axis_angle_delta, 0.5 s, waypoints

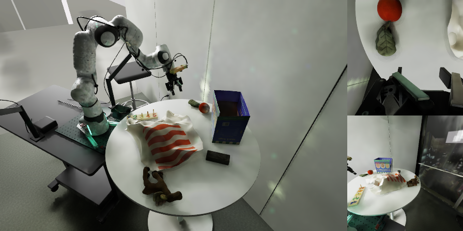R 357 467 112, 44 -14 -89, -25 -97 3, 75. Camera 941 -609 857, -39 68 -62, 87 50 0

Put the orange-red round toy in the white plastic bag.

position: 5.0 7.9 -3.3; rotation: -0.10 -0.98 -0.19 9.1; gripper: 7.5
